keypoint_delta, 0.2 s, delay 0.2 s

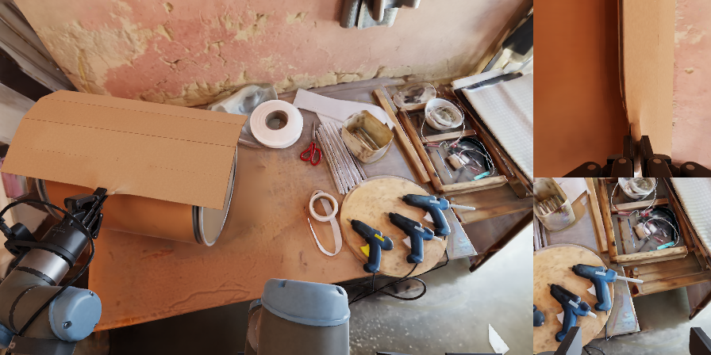R 665 627 239, 1 88 48, 100 -2 2, 87. L -385 658 286, 16 34 93, 7 -94 33, 9. Camera 1058, 0 89 45, 100 0 0

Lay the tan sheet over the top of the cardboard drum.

R500500500496500500505500500 L500514501499509496501491503
